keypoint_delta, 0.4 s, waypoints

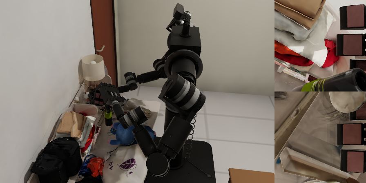R -289 1244 1592, -29 55 -78, -90 11 41, 28, tips -24 92 159, -30 135 162, -41 137 123, -38 158 99. L -192 1025 1356, 26 61 75, 91 11 -40, 25, tips -21 -99 156, -29 -138 154, -41 -139 116, -40 -158 90. Camera 1392, 0 56 83, 100 0 0

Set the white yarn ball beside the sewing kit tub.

R505484495496501502504500498r500500500 L500500500496499502504500498t500500500i500499500m500501500r500500500
